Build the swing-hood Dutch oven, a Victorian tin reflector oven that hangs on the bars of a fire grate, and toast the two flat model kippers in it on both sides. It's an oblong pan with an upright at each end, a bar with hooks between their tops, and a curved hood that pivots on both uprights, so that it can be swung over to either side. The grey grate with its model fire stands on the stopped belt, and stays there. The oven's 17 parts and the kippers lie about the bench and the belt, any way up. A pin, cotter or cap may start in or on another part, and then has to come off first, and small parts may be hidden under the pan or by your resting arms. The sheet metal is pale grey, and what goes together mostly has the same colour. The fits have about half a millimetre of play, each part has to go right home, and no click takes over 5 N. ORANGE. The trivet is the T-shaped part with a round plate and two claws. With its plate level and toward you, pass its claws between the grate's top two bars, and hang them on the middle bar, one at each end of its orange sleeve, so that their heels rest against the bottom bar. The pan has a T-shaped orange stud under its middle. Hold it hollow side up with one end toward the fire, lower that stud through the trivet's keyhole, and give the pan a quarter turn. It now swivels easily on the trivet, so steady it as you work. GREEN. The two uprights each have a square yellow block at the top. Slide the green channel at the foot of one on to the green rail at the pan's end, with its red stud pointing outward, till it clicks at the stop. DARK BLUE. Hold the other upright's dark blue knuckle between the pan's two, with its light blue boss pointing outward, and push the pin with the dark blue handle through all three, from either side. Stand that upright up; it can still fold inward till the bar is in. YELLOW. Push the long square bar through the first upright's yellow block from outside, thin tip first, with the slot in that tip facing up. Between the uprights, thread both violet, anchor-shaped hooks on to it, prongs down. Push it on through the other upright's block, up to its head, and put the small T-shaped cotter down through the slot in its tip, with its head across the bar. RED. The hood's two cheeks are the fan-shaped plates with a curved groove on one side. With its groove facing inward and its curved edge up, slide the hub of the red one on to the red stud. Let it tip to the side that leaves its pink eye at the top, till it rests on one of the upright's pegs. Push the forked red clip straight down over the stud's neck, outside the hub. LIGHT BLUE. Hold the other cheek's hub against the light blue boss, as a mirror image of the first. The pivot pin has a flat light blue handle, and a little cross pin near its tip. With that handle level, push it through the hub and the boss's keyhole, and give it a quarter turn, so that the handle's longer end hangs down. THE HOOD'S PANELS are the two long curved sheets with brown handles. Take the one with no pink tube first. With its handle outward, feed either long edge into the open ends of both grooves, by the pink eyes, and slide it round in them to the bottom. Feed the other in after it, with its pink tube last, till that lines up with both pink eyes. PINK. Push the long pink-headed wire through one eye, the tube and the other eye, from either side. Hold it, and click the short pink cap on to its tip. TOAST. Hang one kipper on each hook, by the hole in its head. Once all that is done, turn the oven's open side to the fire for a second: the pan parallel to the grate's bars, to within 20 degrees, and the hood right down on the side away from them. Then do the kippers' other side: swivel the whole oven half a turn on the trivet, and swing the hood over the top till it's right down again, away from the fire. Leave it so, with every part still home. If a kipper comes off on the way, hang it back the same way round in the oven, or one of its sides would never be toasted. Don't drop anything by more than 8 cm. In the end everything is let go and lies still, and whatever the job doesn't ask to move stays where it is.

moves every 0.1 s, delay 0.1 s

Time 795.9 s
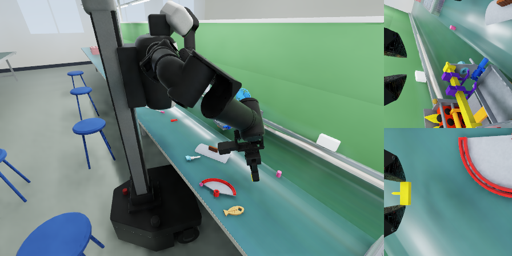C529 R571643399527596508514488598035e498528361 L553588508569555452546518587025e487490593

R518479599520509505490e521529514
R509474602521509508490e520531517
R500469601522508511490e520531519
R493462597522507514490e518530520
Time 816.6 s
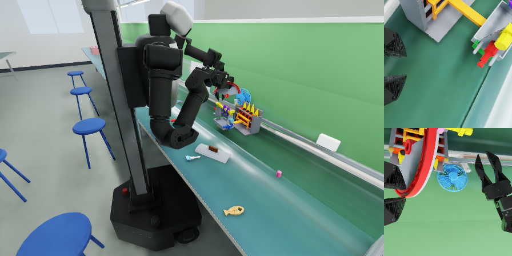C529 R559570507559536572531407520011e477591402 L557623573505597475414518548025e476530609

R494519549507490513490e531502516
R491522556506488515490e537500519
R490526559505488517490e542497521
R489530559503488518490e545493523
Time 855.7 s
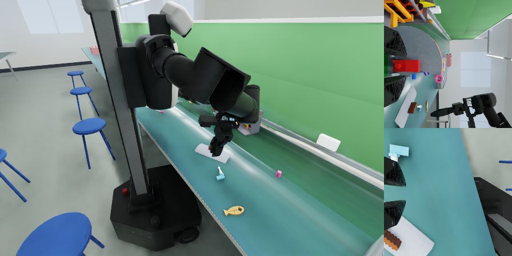C529 R523632423474595515481480596021e503525363 L538619550541497409409501459029e440589578

hold
R498502503503506502500e494502497
R495504510508522506500e479507491
R498507513512542510500e461511485
R506511504514557512500e446512483
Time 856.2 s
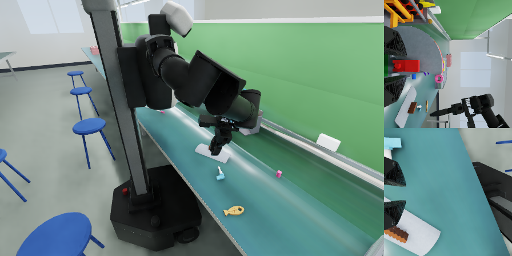C529 R523633426474592529505471596021e497527361 L538619550541497409409501459029e440589578

R518516484513566512500e435512486
R522522458509568511500e433508491
R515527436504563510500e438502497
R502526432501550509500e449499501
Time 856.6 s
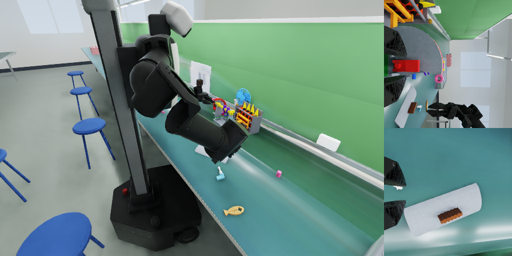C529 R532639417504582557582464545021e474531356 L538619550541497409409501459029e440589578

R495518451500531506500e468499502
R496508479499512502500e487499501
R499502496
R500500500
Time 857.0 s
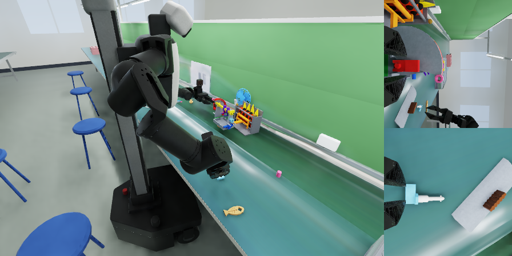C529 R531645401520583552595471511021e461530357 L538619550541497409409501459029e440589578

hold
hold
R502504503500500500531
R503509506500500500531
R503512508500500500523
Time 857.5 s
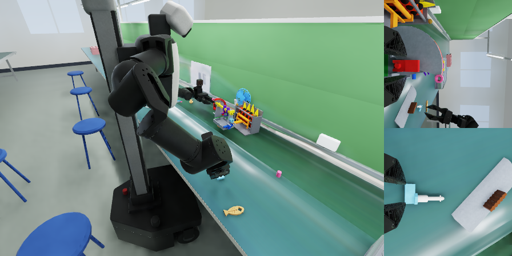C529 R531646402520583552595470511035e462531357 L538619550541497409409501459029e440589578

R503512507500500500508
R502508504
R502506503
R503508504
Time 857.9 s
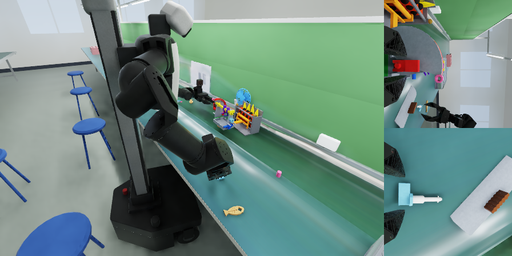C529 R532650404520583552595470511051e466532356 L538619550541497409409501459029e440589578

R503507504
R502504502
R501502500500501500474
R501501500500501500474
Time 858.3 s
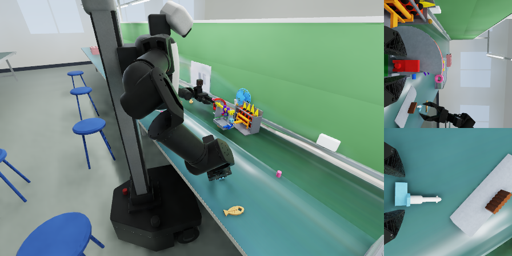C529 R532652406520583552595470511048e469532356 L538619550541497409409501459029e440589578

R501500500500500500480
R501500500500500500489
R501500500500500500489
R501500500500500500489
R501494500
R500488499
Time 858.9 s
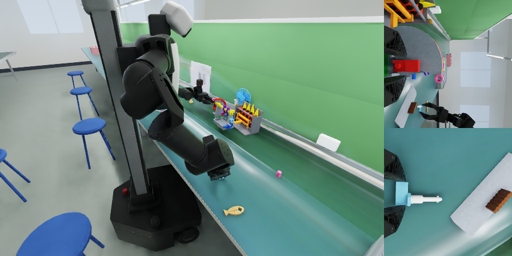C529 R533652406520583552595470511037e468532356 L538619550541497409409501459029e440589578

R500485500
R500489500
R500489501
R499487501
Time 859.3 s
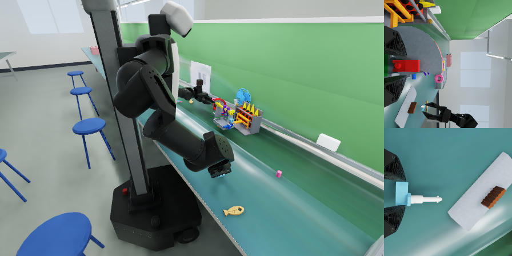C529 R533647405520583552595470511037e464531356 L538619550541497409409501459029e440589578

R499485501
R500488500
R500494500
hold
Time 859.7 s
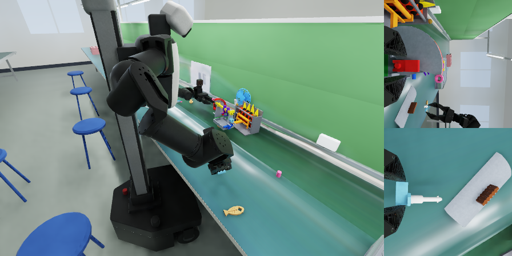C529 R533643405520583552595470511037e460530357 L538619550541497409409501459029e440589578

hold
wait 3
L501500503500499501500e499499502
L504499510499498503500e499495509
L507498521499496507500e498488520
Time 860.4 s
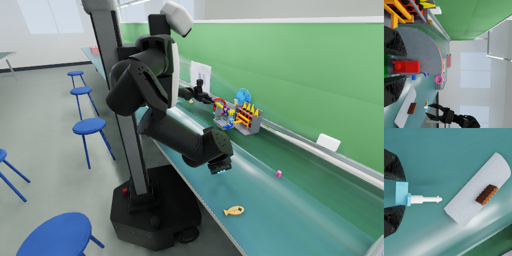C529 R533642405520583552595470511037e460530357 L539618551542496409409499458029e440588579

L509499531499495512500e496481529
L509501539500493516500e495474536
L509505547501491519500e494467540
L505510554502489523500e494460542
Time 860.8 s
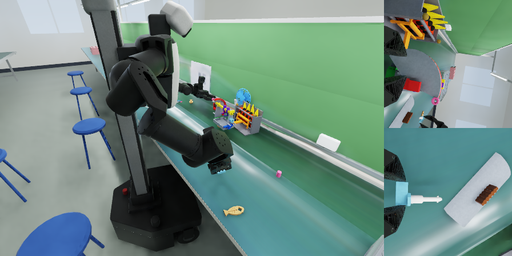C529 R533642405520583552595470511037e460530357 L544618565552503414416482449029e438580590

L499517561504487527500e493453542
L490522567505485530500e493446540
L478524573507483532500e493441536
L464525579509482533500e492437530
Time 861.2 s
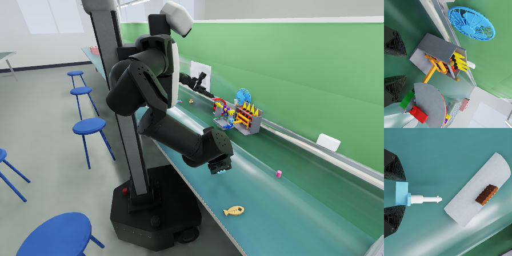C529 R533642405520583552595470511037e460530357 L543625592563529428443455431029e436560606

L452521581510481533500e493435524
L440516581511480533500e493436517
L432507578511480531500e493438511
L429498570510481527500e494444506
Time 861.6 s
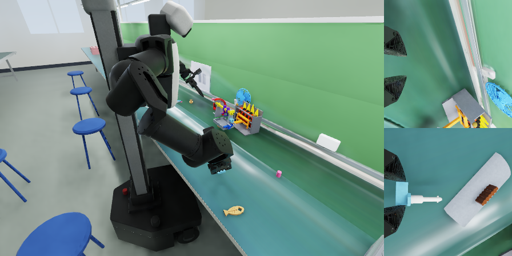C529 R533642405520583552595470511037e460530357 L524632625559566453490449415029e433536615

L431492559510483524500e494450501
L439489546508486520500e496459499
L453488531505490514500e497470498
L471493519503494508500e498482498
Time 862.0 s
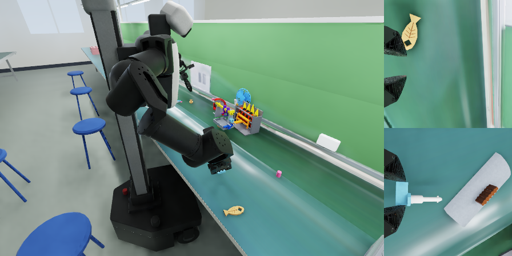C529 R533642405520583552595470511037e460530357 L499629647543587475525462411029e431517616

L488497507502498504500e499493499
L496500502
hold
hold
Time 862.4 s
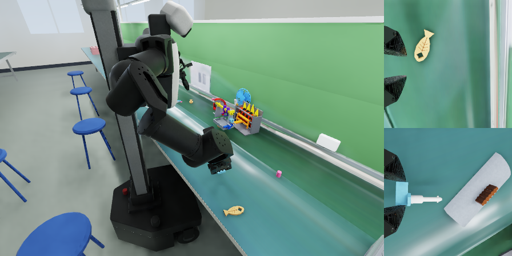C529 R533642405520583552595470511037e460530357 L494628650539589478530465411029e430514616

hold
L475514498500498506500e500497500
L419542491501495520500e501492499
L369555485502493531500e504488499
L380540484501495528500e505490499
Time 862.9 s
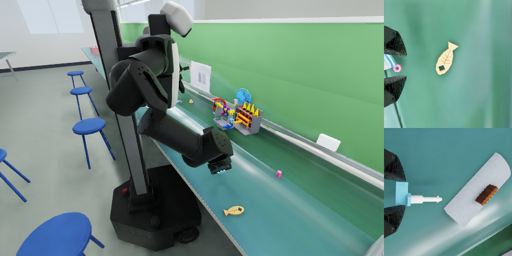C529 R533642405520583552595470511037e460530357 L475638649525595481540473412029e430512616

L438515492500498514500e503495500
L487502499500500503500
hold
hold
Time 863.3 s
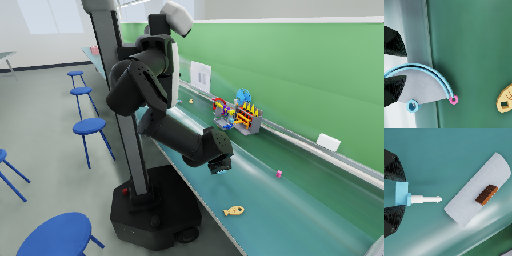C529 R533642405520583552595470511037e460530357 L452645646508598482546481413029e431510616

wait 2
L500505499
L501511498
L501515496
L502515496
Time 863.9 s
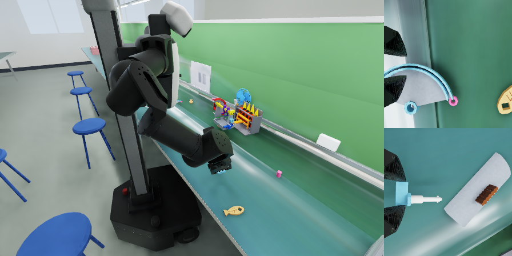C529 R533642405520583552595470511037e460530357 L452648645507598483546481413029e431512616

L501509498
L501508499
L500509499
L501508497
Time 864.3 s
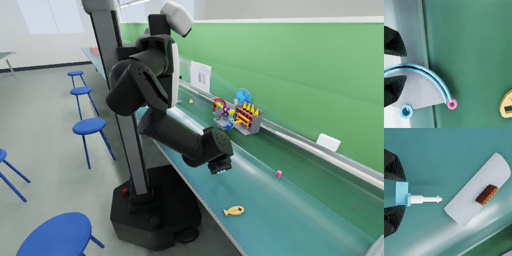C529 R533642405520583552595470511037e460530357 L452652645508598483546481413029e431515616

L501505498
L501503500501500500472
L500502500500500500472
L500501499500500500481
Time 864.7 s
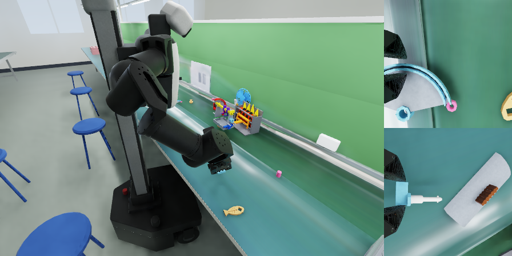C529 R533642405520583552595470511037e460530357 L452653645507598483546482413016e431517616

L500501499500500500491
L500500499500500500490
L500500499500500500490
L500495499
L500489499
L499484501
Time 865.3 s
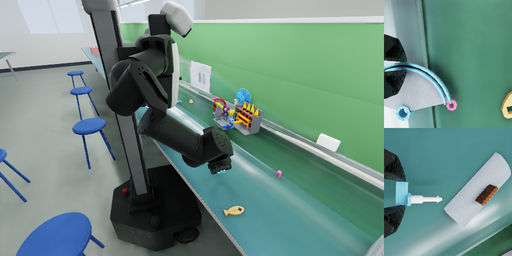C529 R533642405520583552595470511037e460530357 L452652644507598483546481413011e431516616

L500488502
L500488501
L500486500
L500484501
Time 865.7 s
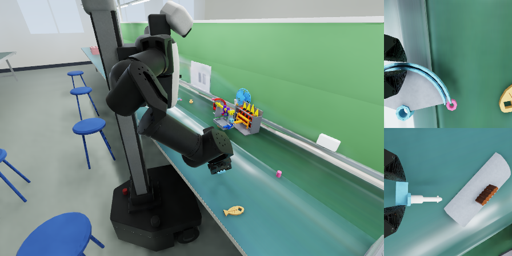C529 R533642405520583552595470511037e460530357 L452647644507598483546481413011e431511616

L500488501
L500494501
L501498500
hold
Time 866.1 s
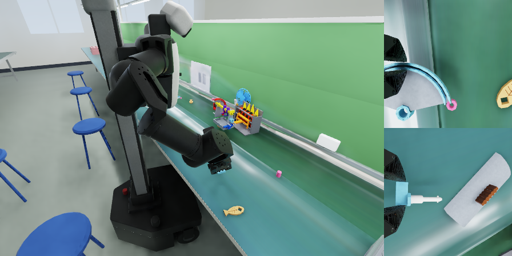C529 R533642405520583552595470511037e460530357 L452644644507598483546482413011e432508615

hold
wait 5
L499499502501502501490e502498500
L498495506504511503490e508490499
L501489509508523505490e516481497
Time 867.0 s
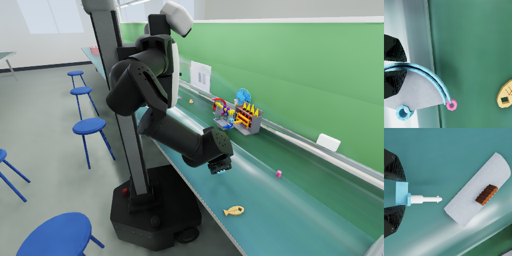C529 R533642405520583552595470511037e460530357 L452643645505599484543483411011e433506615

L509486506510533506490e527474495
L520487496509541507490e538473493
L531493478505548507490e548476491
L539503455500552506490e556483488
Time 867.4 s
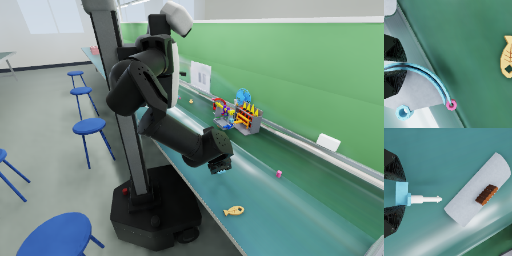C529 R533642405520583552595470511037e460530357 L457638647492600499494499400011e445497613

L537512432494552505490e559491486
L527518413488549504490e557499485
L513519409485541504490e551505485
L501516420486531504490e540509487
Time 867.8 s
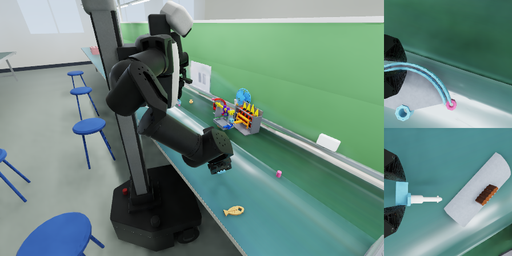C529 R533642405520583552595470511037e460530357 L470643619487599498430490429011e466493607

L496509447491519502490e524507491
L497504477496507501490e510503496
L498501495
hold
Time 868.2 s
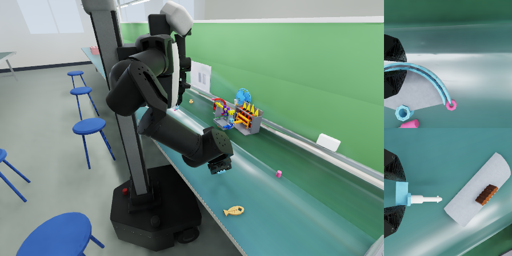C529 R533642405520583552595470511037e460530357 L470646602483598491416481449011e475496604

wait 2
L500503500
L500506500
L501507499
L500507499
